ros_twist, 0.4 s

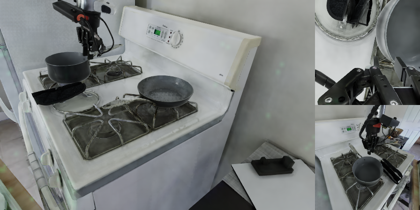R 499 211 150, -10 15 -98, 8 99 14, 31. Camera 68 -461 420, 68 50 -55, 62 -78 6

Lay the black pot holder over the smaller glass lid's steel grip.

twist: {linear: {x: -0.025, y: 0.037, z: -0.019}, angular: {x: -0.18, y: -0.19, z: 0.52}}
gripper: {position: 0.030}
